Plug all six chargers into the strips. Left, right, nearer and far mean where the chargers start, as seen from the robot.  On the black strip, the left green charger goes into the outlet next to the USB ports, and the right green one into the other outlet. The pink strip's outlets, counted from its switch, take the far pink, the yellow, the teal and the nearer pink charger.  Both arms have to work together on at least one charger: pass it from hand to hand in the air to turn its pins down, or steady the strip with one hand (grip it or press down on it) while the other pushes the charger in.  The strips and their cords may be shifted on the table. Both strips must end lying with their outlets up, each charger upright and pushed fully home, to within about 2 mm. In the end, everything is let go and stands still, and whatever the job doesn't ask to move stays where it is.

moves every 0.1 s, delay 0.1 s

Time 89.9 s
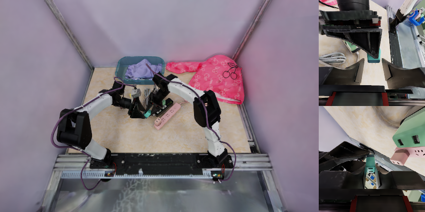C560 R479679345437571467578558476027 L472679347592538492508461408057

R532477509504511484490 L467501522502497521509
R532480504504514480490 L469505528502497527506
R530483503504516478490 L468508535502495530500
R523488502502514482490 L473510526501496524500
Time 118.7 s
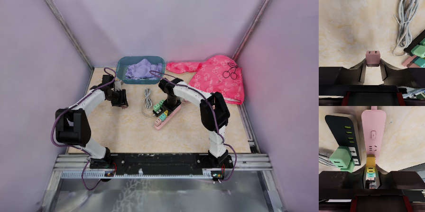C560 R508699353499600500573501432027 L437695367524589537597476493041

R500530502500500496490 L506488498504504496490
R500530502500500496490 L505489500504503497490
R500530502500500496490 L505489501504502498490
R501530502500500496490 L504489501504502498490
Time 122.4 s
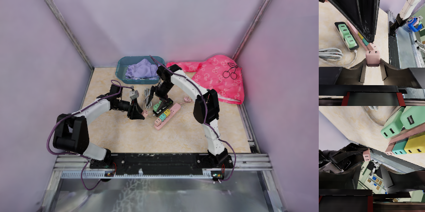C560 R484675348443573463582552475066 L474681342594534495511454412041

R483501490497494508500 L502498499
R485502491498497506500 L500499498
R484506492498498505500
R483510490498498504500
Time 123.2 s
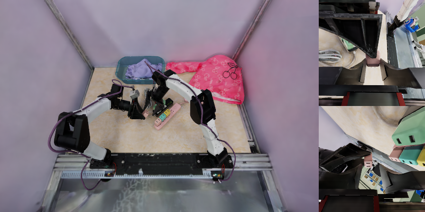C560 R479678344442570460581555480059 L475681341594533493510452413041

R487505492497501503484
R487505491497501502485
R487504491496500502489
R488498493497500503500
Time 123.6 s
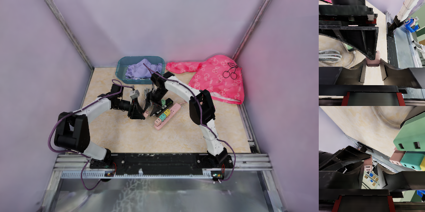C560 R477681343441570459581555479044 L475681341594533493510452413041

R490498494498500503500
R492497496498501503500
R493497495497500502500
R493497494497500502500
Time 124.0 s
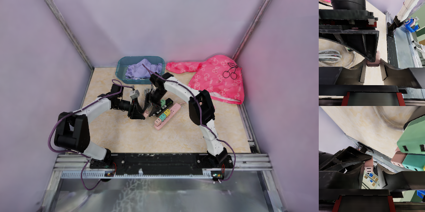C560 R476682343441570460580556480044 L475681341594533493510452413041

R494496494497500502500
R494496495497500502500
R495497496
R498498498
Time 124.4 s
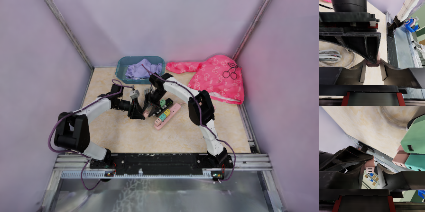C560 R474681342440568458580557479044 L475681341594533493510452413041

hold
hold
hold
hold
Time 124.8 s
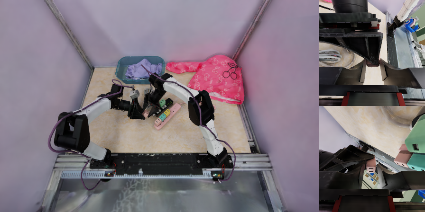C560 R474680341440568458579557478044 L475681341594533493510452413041

R501501501500500500469
R500501501500500500469
R500501501500500500478
R500501501500500500487
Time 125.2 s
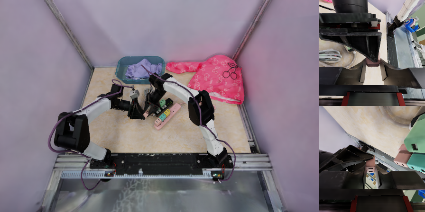C560 R474680341440568458579557478027 L475681341594533493510452413041

R500501501500500500487
R500501501500500500487
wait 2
L500500501501500500517
L500500501501500500517
L500500500501500500515
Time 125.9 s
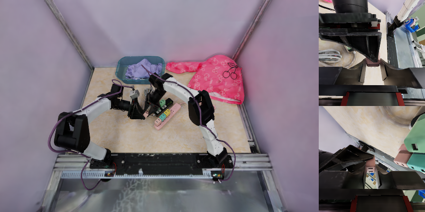C560 R474680341440568458579557478027 L475681341594533493510453413049

hold
hold
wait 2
R509493507501501499490 L485497498500498501500
R519486513501502498490 L471493497500497502500
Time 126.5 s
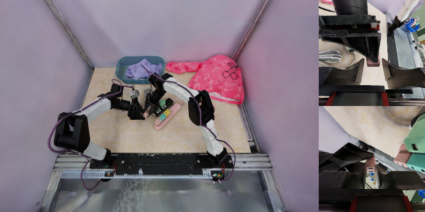C560 R474680341440568458579557478027 L475680342594533493510454412057

R527480517501502497490 L459489495500495502500
R532482517502505493490 L454485491501491504509
R533487513502507488490 L455484483500489505509
R531493507502507484490 L458484478500488506506
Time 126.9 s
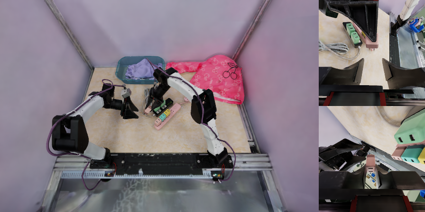C560 R480675348438569462578556474027 L463677343594535502518458411062

R531491506504508483490 L459486476499487507500
R532487509506510482490 L459491474496486507500
R533485511507511483490 L462494474495486506500
R538484514508513481490 L463494472495484507500
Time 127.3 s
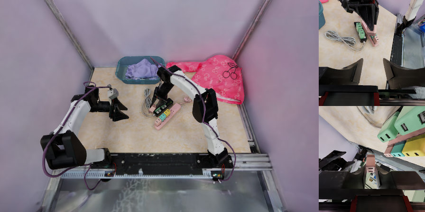C560 R487677351446577466584544468027 L448668339589540522536469412065

R541485516509514480490 L464493472495483507500
R534486512508512482490 L473496475495487505500
R536490512508513481490 L478499478495485505500
R538492513508514479490 L481500481495483505500
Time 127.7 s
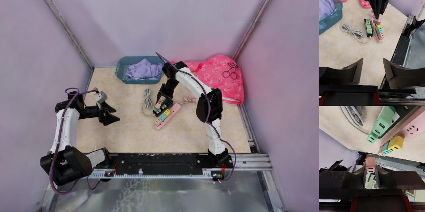C560 R496676356454586476585534460027 L438663334581544538552476418065

R543496514508516477490 L488505489497480506500
R545498514509517475490 L497511495496478505500
R545501514509518474490 L501516500493484501500
R544505512509519473490 L499514505492488499500
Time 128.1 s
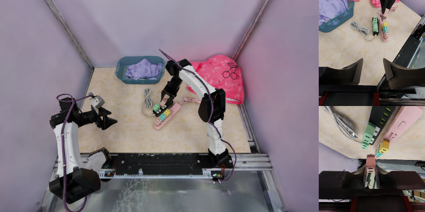C560 R504677362468594486584522451027 L437662330569548554566487426065

R541510509508519473490 L495512508491491497500
R539513508508519473490 L495514506490494497500
R534518508508517476490 L496514503491496497500
R529519508509514479490 L497513501492497497500
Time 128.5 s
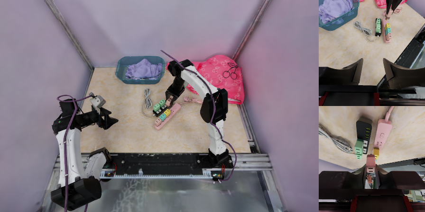C560 R512682363484598491579508440027 L436662332567548557570486430065

R523517507509511483490 L498512500494498498500
R515512504509507488490 L500507499496499499500
R508506502509504491490 L500503499
R504502499508503494490
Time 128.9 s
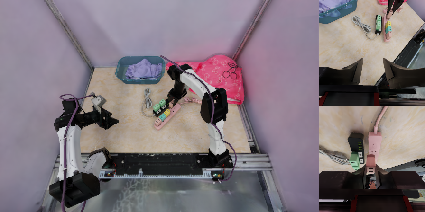C560 R516690364495600493574499433027 L436666332567551554571478433065

R503499499507502495490
R504498498507502495490
R505498499507501495490
R506499497506501495490
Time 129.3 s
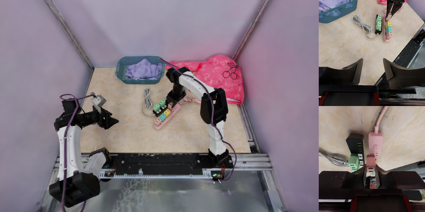C560 R515694363496600495573500432027 L436666332567551554571478433065

R505498498506501495490
R506496499506501495490
R507493500506501495490
R508493500506501494490
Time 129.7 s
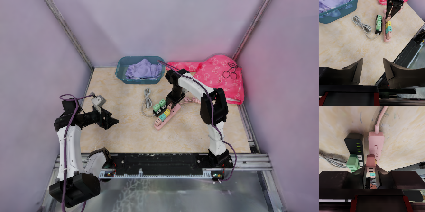C560 R514695363496600496573500432027 L436665332567551555571479433065

R509493499505501494490
R509493499505500494490
R509493499505500494490
R509493500505500495490
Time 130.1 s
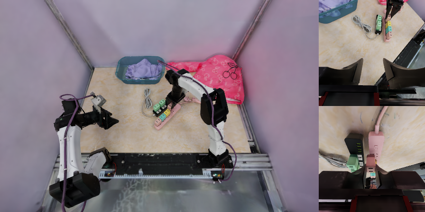C560 R514695362497600497573500432027 L436665332567551555571479433065

R507494501504501496490
R506497501502501497490
R503501501
R501503499
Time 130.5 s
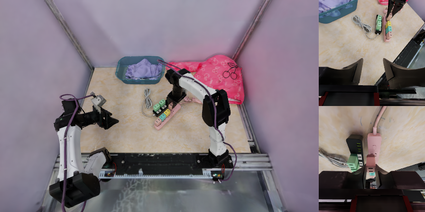C560 R516692363500600502573501431027 L436665332567551555571479433065

R500502499
R500502498
R500502498
R500502499
R499502499
R499502499
R499502500
R499502500
R499502500
R499502500
R499502500
R499502500
hold
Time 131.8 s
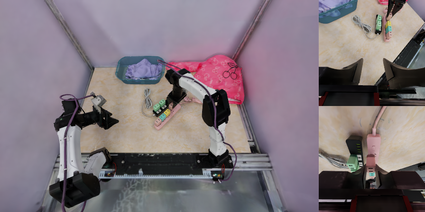C560 R516693363501600501572500431027 L436666332567551554571479433065

hold
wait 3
R497500498
R496501496
R494502494
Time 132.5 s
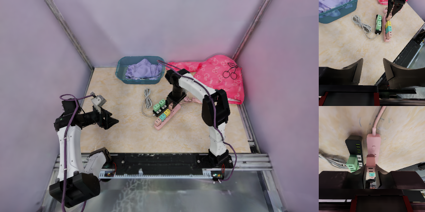C560 R516693362501600501573500431027 L436666332567551554571479433065

R495502493
R497502494
R500502496
R501501498
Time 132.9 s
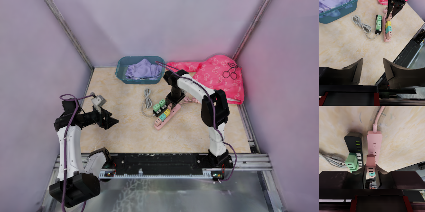C560 R514693361501600500573500432027 L436666332567551554571479433065

R501501498
R501501498
hold
hold
R500497501
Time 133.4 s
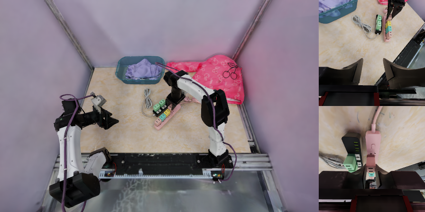C560 R515695360501600499573498431027 L436666332567551554571479433065

R500496501
R500496501
R500496501
R500496501
R500496500
R500497500
hold
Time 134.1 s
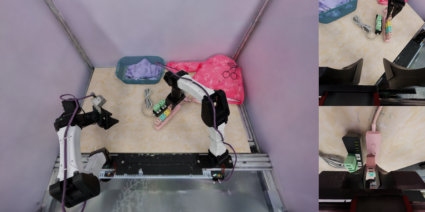C560 R515694361501600500572500431027 L436666332567551554571479433065

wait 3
R500505500498500499490
R500509500497500499490
R501511499497500498490
R501514499496500498490
R501515499496500498490
R501516499495500497490
R501516499495500497490
R501515499496500497490
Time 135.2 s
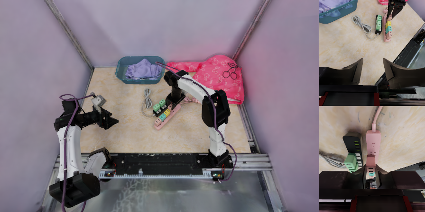C560 R515694360501600500572499431027 L436665332567551555571479433065

R501517499497499498490
R501518500
R501524500498499500490
R501527500499499500490
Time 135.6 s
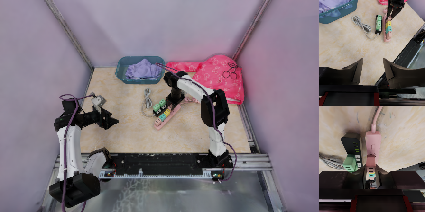C560 R515696360502600499573498431027 L436665332567551555571479433065

R501527501
R501522501499498501490
R501525501
R500528501
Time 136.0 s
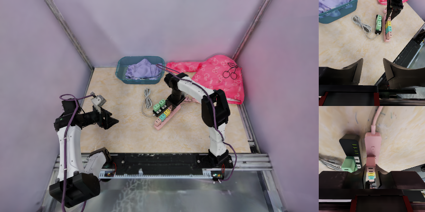C560 R515698360500600500572500431027 L436665332567551555571479433065

R500530501
R500529501
R500532501
R500532501
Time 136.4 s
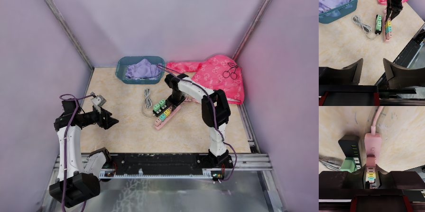C560 R515699360499600500572501431027 L436665332567551555571479433065

R500532501498498498490
R500532502498498498490
R500532502498498498490
R500532502498498498490
R500532501498498498490
R500532501498498498490
R500532502498498498490
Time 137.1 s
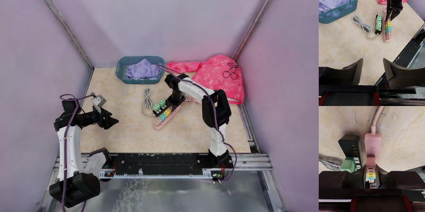C560 R515699360499600501572502431027 L436665332567551555571479433065

R500532502498498498490
R500532502497498498490
R500532502497498498490
R500517501498499499490
R500501500499500500490
R500501500499500500528
R500500500499499499528
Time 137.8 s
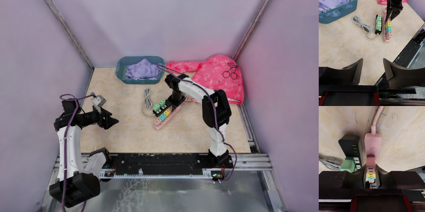C560 R515699360498600501572502431030 L436665332567551555571479433065

R501488500499499499529
R501475501499499499506
R500464501
R501459500
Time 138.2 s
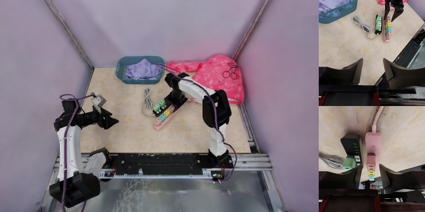C560 R514694361498600502572503431058 L436665332567551555571479433065

R511454486
R520448473497499498500
R524457466497499498500
R523464469
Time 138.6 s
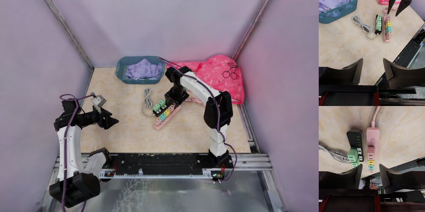C560 R517681357498600501572502431058 L436665332567551555571479433065

R520478474
R518492478497499498500
R515499483497499498500
R512499487497499498500
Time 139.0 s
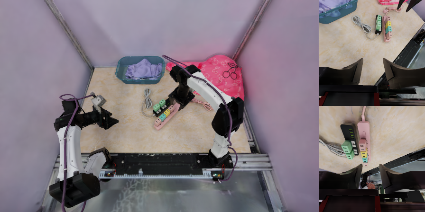C560 R521676351498600501572502431058 L436665332567551555571479433065

R511497489
R510494491
R511495490
R511495490
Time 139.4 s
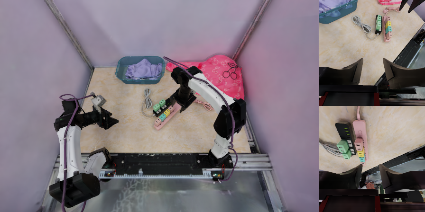C560 R522675349498600501572502431058 L436665332567551555571479433065

R509497492
R508498494
R506499496
R506500497
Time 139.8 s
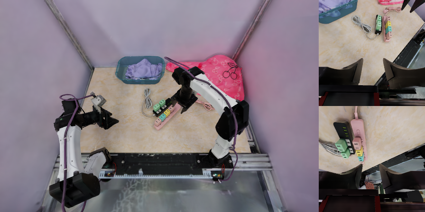C560 R524674347498600501572502431058 L436665332567551555571479433065

R506499497
R506499497
R505499497
R503499498
R502499498
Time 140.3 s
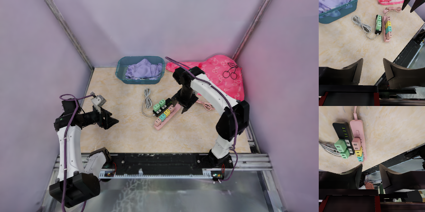C560 R525674347499600500573501431058 L436665332567551555571479433065

hold
hold
hold
hold
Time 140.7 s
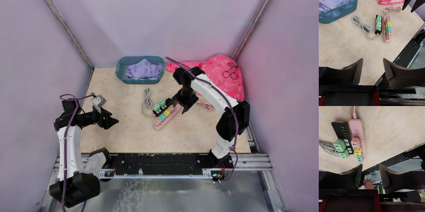C560 R525674346499600500573501432058 L436665332567551555571479433065

hold
hold
hold
hold
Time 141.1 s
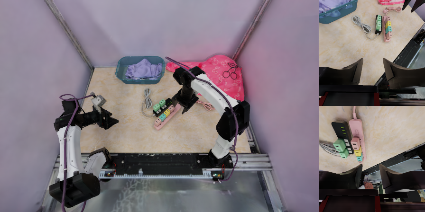C560 R525674346499600500573501432058 L436665332567551555571479433065

hold
hold
hold
hold
